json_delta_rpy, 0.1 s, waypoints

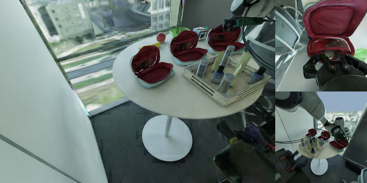R 752 -395 110, 44 -20 -88, 42 91 0, 45. Camera 146 562 500, 67 -26 -70, -43 -90 -8

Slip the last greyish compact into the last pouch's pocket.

{"arm": {"position": {"x": 4.7, "y": -17.6, "z": -13.4}, "rotation": {"roll": 2.4, "pitch": 5.2, "yaw": -0.1}, "grip": 0.05}}
